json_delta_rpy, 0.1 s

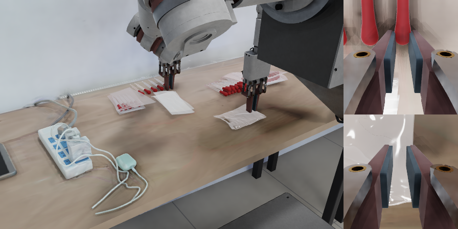R 315 -119 29, -1 1 -100, -3 -100 -1, 12. L 623 10 16, 8 0 -100, -1 -100 0, 11. Camera -372 612 569, 74 -45 -50, -53 -85 -1

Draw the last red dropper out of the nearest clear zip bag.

{"right": {"position": {"x": 0.0, "y": 1.4, "z": 1.7}, "rotation": {"roll": 0.2, "pitch": -0.2, "yaw": 0.1}}, "left": {"position": {"x": -0.8, "y": -0.5, "z": -0.1}, "grip": 0.31}}
